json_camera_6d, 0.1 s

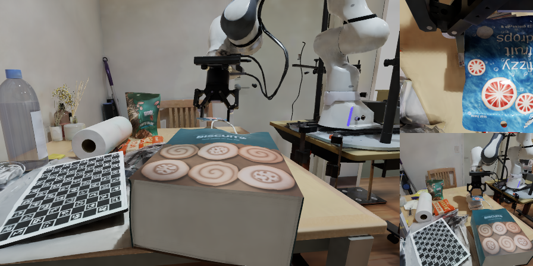R 47 -39 689, -8 98 -17, 97 5 -22, 79. Camera 230, -1 -98 -21
{"arm": {"position": [0.047, -0.039, 0.689], "rotation": [0.209, 0.181, 0.961, 0.974, 0.047, -0.220], "gripper": 0.079}}

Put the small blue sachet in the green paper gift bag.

{"arm": {"position": [0.048, -0.014, 0.659], "rotation": [0.358, 0.179, 0.917, 0.923, 0.081, -0.376], "gripper": 0.038}}
